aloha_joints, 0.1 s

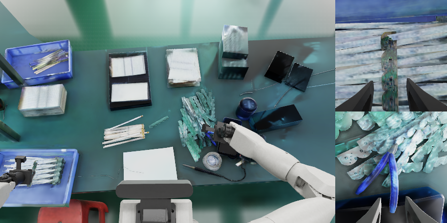R joints -62 -64 91 100 -19 -39 28, 575 -305 96, 36 11 -92, 91 -25 33, 29. L joints 31 98 -81 -92 87 11 8, 372 681 74, 48 -2 -88, -7 -100 -1, 40. Camera 32 -32 1368, 47 0 -88, -1 -100 0
[0.536, 1.716, -1.415, -1.612, 1.512, 0.184, 0.138, 0.44, -1.079, -1.124, 1.592, 1.750, -0.340, -0.674, 0.487, 0.32]

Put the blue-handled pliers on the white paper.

[0.544, 1.746, -1.405, -1.644, 1.518, 0.204, 0.137, 0.45, -1.073, -1.095, 1.598, 1.700, -0.333, -0.674, 0.495, 0.33]
